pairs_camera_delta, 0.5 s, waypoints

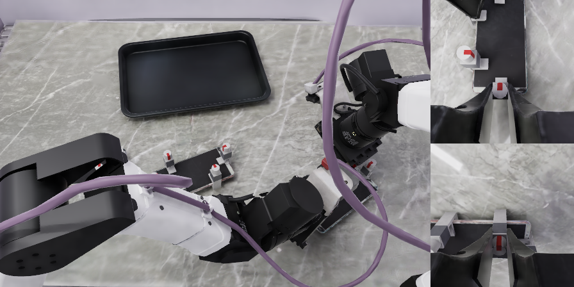R 241 40 777, -21 31 93, 80 -49 34, 16. L 177 124 724, 69 -16 70, 59 68 -44, 16. Camera 711, 0 -57 -82

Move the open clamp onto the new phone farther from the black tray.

R: position x=+0 y=+4 z=+1 rotation rx=-1.9 ry=+1.6 rz=-0.1 grip=-16 | L: position x=-6 y=+6 z=+2 rotation rx=-1.9 ry=+0.5 rz=+0.4 grip=-16
